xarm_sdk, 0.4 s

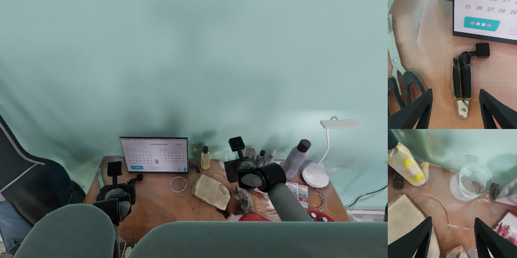R 460 -81 99, 62 18 -76, 27 -96 0, 45. L 385 314 65, 64 14 -76, 17 -98 -3, 51. Base. Camera 63 61 714, 69 0 -72, 0 -100 0
right.set_servo_cartesian([460.5, -80.8, 99.1, -180.0, -40.5, 15.9])
right.set_gripper_position(426)
left.set_servo_cartesian([384.9, 314.3, 64.7, -177.8, -40.7, 8.6])
left.set_gripper_position(483)
base.move(0.0, 0.0, 0.0)

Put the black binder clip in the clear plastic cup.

right.set_servo_cartesian([475.4, -34.6, 79.8, -181.4, -41.6, 18.9])
right.set_gripper_position(301)
left.set_servo_cartesian([385.4, 323.6, 79.5, -176.9, -37.6, -2.4])
left.set_gripper_position(490)
base.move(0.0, 0.1, 0.0)
